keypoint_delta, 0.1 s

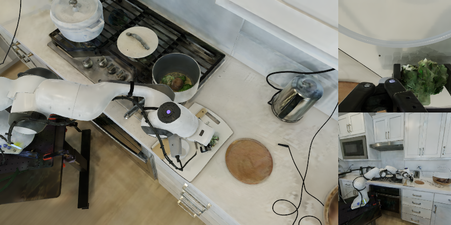R 165 942 341, 47 88 5, -17 3 99, 46. Camera 955, 0 90 45, 100 0 0

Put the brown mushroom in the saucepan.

R500504499503500480496501522
